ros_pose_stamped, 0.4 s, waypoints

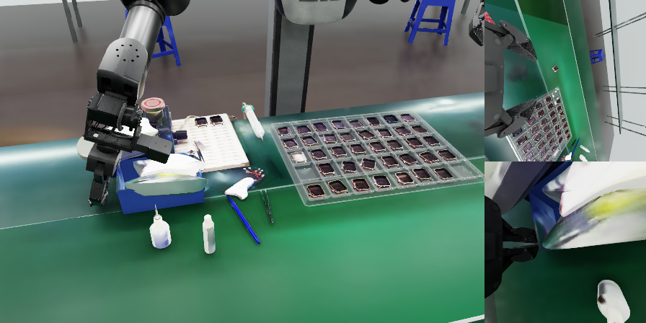R 419 -660 31, -8 -32 -94, 97 -24 -1, 3. L 267 459 247, 76 -28 -59, -36 -93 -2, 92. Camera 1150 -482 650, -78 18 -60, 22 98 0
right_pose: {position: {x: 0.4186, y: -0.6599, z: 0.0312}, orientation: {x: 0.776, y: 0.608, z: -0.135, w: 0.102}}
right_gripper: {position: 0.0025}
left_pose: {position: {x: 0.2671, y: 0.4589, z: 0.2472}, orientation: {x: 0.876, y: -0.170, z: 0.445, w: 0.072}}
left_gripper: {position: 0.0924}

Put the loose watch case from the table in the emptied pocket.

right_pose: {position: {x: 0.4421, y: -0.6621, z: 0.0842}, orientation: {x: 0.776, y: 0.608, z: -0.135, w: 0.103}}
right_gripper: {position: 0.0000}
